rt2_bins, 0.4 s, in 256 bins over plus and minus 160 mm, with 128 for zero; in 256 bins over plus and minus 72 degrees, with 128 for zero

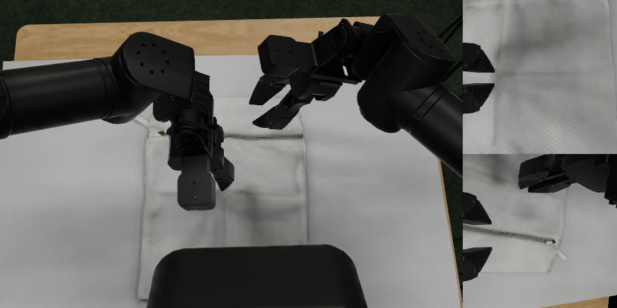R 514 -53 102, 1 50 -87, 99 13 9, 32. L 408 27 55, 0 -18 -98, 4 98 -18, 15. Camera -3 11 1095, 40 -1 -91, -3 -100 0

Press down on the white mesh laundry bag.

0 129 191 115 128 128 128 180 158 186 114 92 130 138 218
